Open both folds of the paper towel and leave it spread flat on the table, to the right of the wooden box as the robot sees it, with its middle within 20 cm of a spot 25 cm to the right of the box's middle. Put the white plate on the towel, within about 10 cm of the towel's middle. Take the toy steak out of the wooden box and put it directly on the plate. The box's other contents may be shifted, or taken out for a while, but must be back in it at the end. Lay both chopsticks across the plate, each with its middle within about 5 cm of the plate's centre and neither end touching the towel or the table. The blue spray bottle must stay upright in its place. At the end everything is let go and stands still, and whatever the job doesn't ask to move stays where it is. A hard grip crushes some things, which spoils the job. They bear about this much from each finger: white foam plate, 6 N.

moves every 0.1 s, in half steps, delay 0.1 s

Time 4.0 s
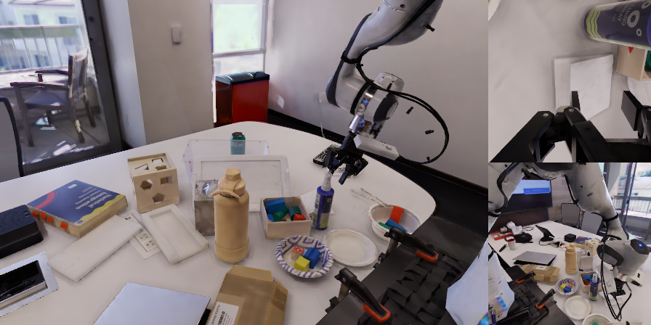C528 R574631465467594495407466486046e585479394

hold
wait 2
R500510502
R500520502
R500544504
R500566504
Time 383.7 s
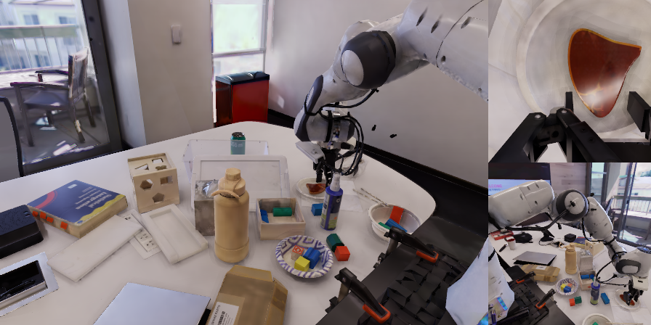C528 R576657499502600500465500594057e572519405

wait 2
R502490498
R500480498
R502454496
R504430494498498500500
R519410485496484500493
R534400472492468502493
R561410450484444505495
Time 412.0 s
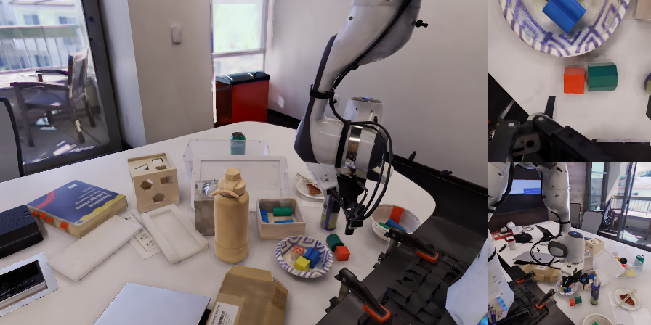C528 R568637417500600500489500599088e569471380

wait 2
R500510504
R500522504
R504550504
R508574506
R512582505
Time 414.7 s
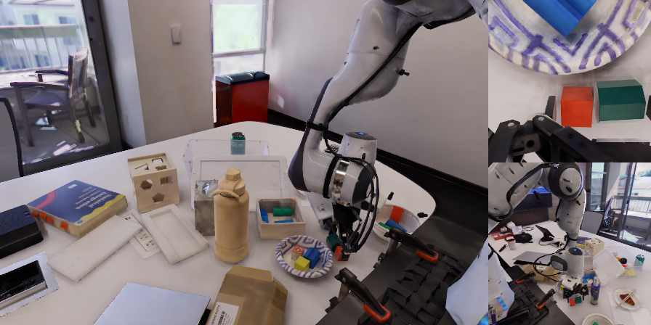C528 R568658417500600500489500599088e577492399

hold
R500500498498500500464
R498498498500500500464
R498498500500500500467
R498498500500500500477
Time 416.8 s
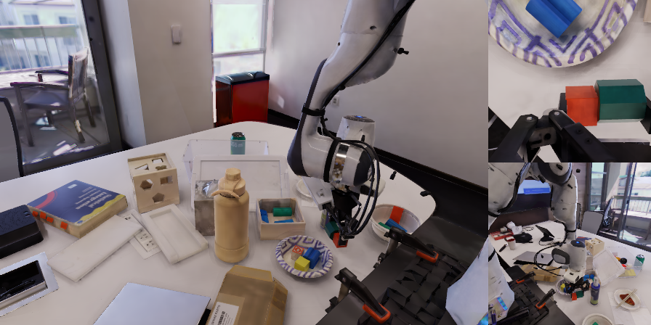C528 R566647419500600499487501599068e569481388

R489414485
R503446484
R513470487
R518484493
R518490497
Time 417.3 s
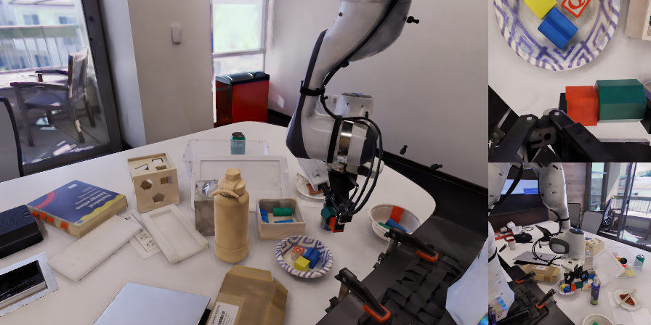C528 R562635418499600500488500599068e564470375

R514492497
R510492497
R508492498
R504492500
R504492504
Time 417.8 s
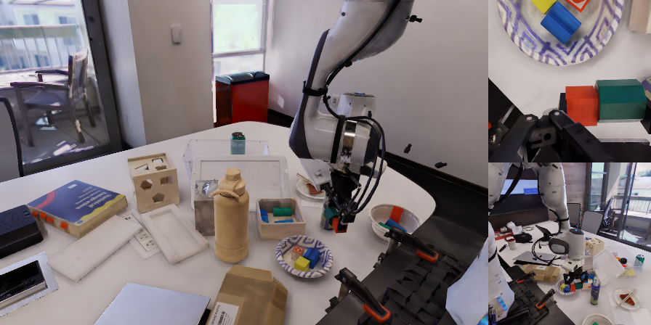C528 R564634418500600499489501599068e565469375

R502496504
R502498504
hold
hold
hold
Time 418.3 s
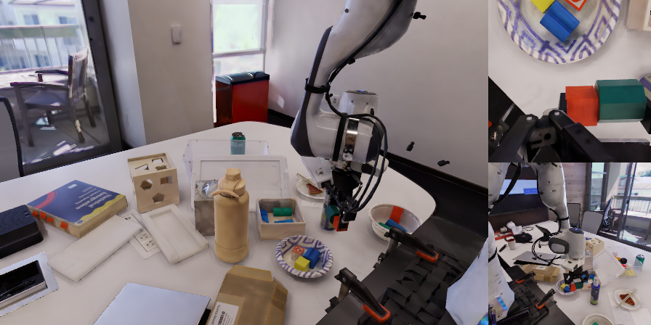C528 R564633418500600499489501599067e566468374

hold
hold
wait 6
R494502506500490500490
R484502509500480500490
R463500520500454500490
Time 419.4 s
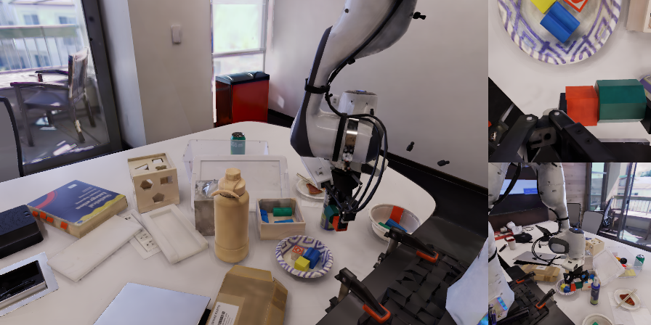C528 R564633418500600499487501599067e565468374

R444498529500432500490
R422498538500410500490
R412498541500396500490
R409504547498390500490
R411508555498386498490
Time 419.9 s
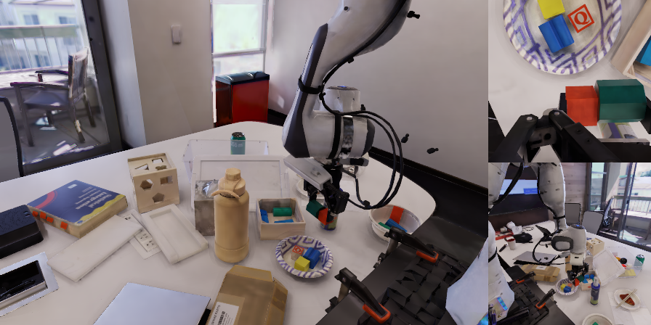C528 R552632423499600501444498583067e564469373

R418520573496386496490
R421528589498386496490
R430542600498392496490
R436556608496396496490
R453572591496418496490
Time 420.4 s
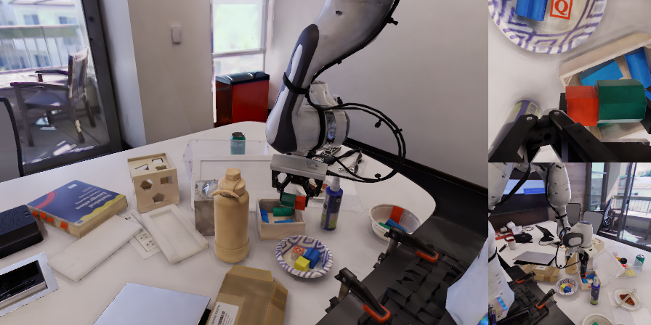C528 R536632436499600502404498527067e562473377

R464586572496438496490
R478592543496462496490
R485594519494476496490
R488582509494486498490
R490568507496490498490
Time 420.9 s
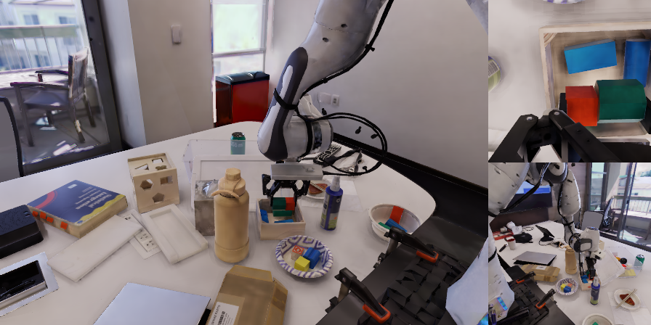C528 R531643446499600501400500497067e560485386

R492550508498494500490
R494538508
R496526506
R496520506
R496516504500494498514
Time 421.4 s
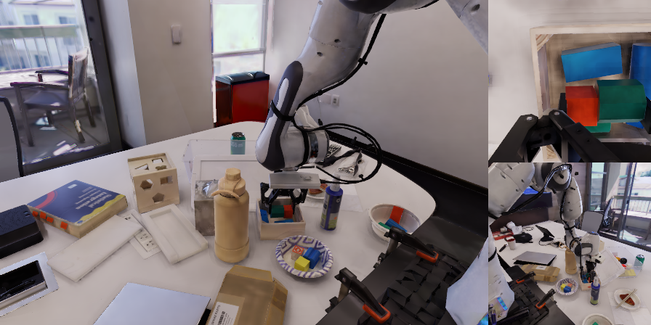C528 R531650446499600500400499496067e558491389

R496516504500494498508
R498516502500494498508
R498516502
R500516500
R500512500
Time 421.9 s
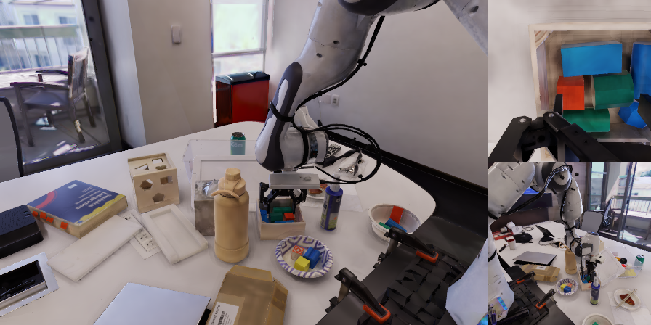C528 R531650447499600500400499494075e558491389

R500506500
hold
hold
R502496502
R502496500
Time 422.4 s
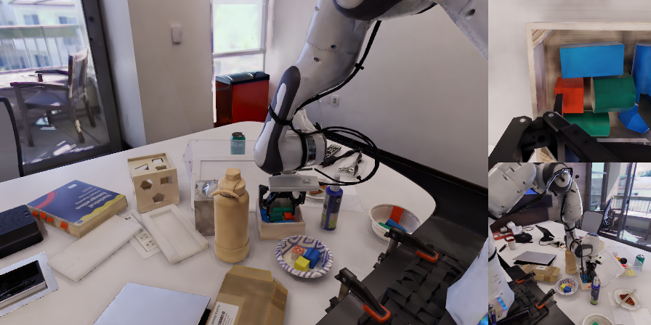C528 R530652447500600500400500493075e557493389

hold
hold
hold
R500498496
R500498496
hold
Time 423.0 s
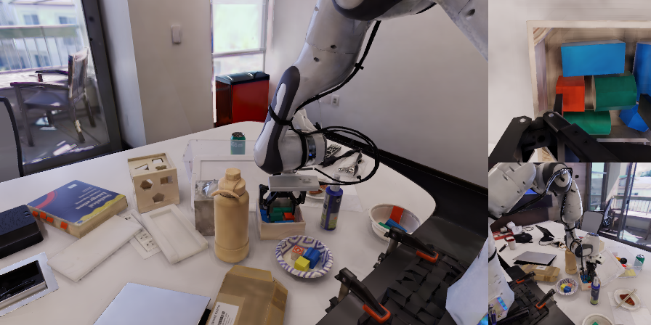C528 R530652447500600500400500493075e557493389

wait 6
R502494500
R502490500
R508486500
R512484501
R518486501
R522488499498498500500
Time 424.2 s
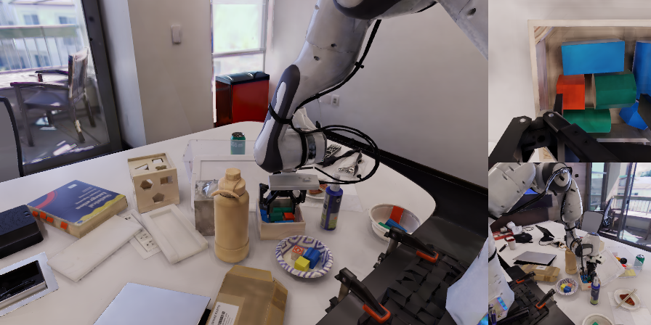C528 R531651447500600500400500493075e557492389

R524492499498496502500
R524492499
R524494501498494502500
R524494501
R518494499
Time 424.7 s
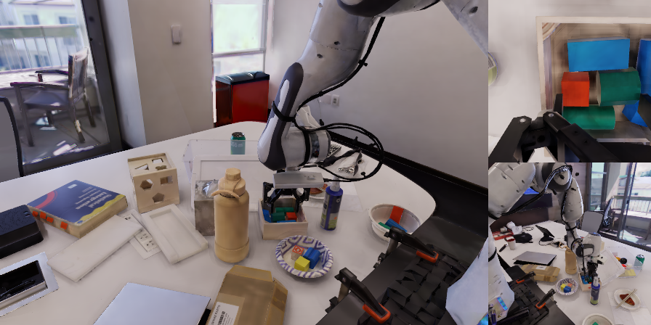C528 R534650448501600500400501492075e559492389

R516496497
R510496495
R508496494
R506496494
R506496494
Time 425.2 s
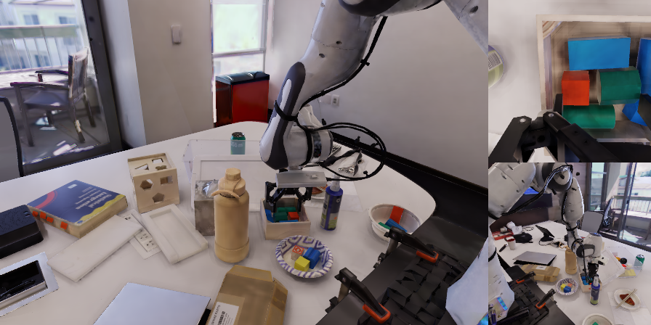C528 R535650449501600500400501491075e560491390

R506496496
R506496498
R504496500
hold
hold
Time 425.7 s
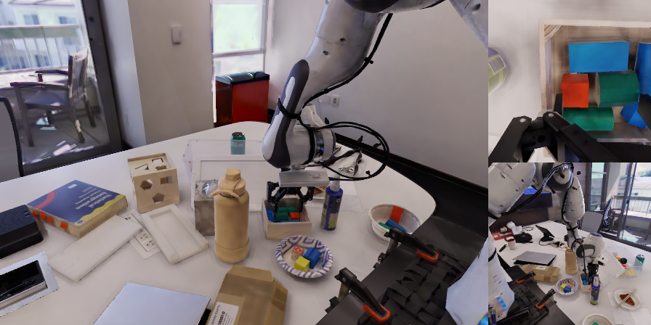C528 R536650448500600498400500491075e561490391

R498502502
R498502504
R498502504
R498502504
R498502502
